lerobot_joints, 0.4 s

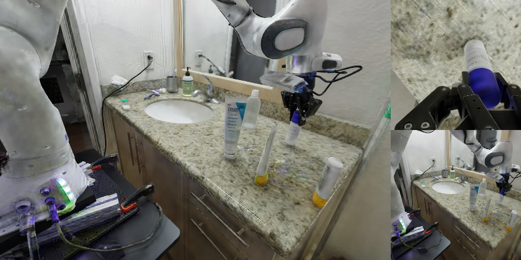R joints -24 31 -10 -98 10 144 -10, 623 -387 100, 21 -12 -97, 50 87 1, 36. Camera -22 -512 330, 66 60 -44, 68 -73 2
{"j1.pos": -23.7, "j2.pos": 31.5, "j3.pos": -9.6, "j4.pos": -98.5, "j5.pos": 10.3, "j6.pos": 143.7, "j7.pos": -10.3, "grip.pos": 41}

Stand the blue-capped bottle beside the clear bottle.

{"j1.pos": -23.7, "j2.pos": 34.0, "j3.pos": -9.5, "j4.pos": -96.2, "j5.pos": 10.4, "j6.pos": 144.7, "j7.pos": -10.2, "grip.pos": 0}
